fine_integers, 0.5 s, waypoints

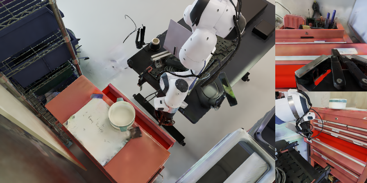R 482 190 -231, 33 3 -94, -9 100 0, 0. Camera 864 417 1030, -30 -33 -89, -75 66 0
48193,19033,-23077,-1275,28047,155,22

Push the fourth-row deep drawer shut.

56792,19946,-23087,-1237,26717,270,36
